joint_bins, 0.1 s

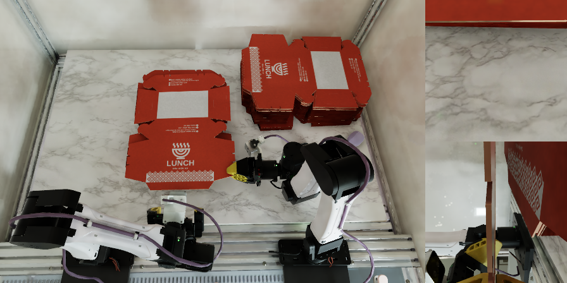R joints 19 108 16 83 -72 81, 214 -67 106, 0 100 -6, 0 -6 -100, 1. L joints -95 86 47 -56 -49 -99, 100 83 94, 74 -1 -67, -1 -100 0, 93. Camera -136 0 967, 46 -1 -89, 0 -100 2

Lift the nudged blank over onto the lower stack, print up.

128 128 128 128 128 128 0 128 128 128 128 128 128 255
